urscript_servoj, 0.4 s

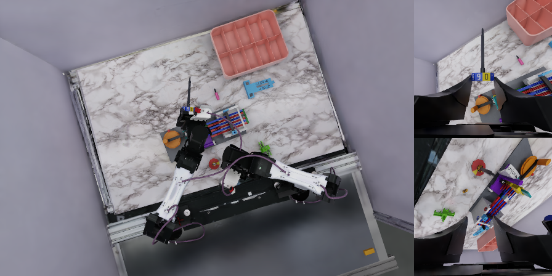R joints 54 84 77 -64 -7 -81, 195 -53 182, 7 34 -94, 68 67 30, 59. L joints -40 93 73 -5 -28 9, 414 70 227, 91 -15 -39, -30 -88 -36, 49. Camera 228 49 1462, 5 -1 -100, -29 -96 0
servoj([0.9509, 1.4615, 1.3408, -1.1155, -0.1249, -1.4163]) # right
rq_move(85) # right
servoj([-0.6990, 1.6262, 1.2701, -0.0959, -0.4866, 0.1631]) # left
rq_move(114) # left

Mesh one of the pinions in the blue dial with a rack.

servoj([1.0238, 1.4875, 1.0506, -0.9342, 0.0169, -1.6215]) # right
rq_move(84) # right
rq_move(232) # left
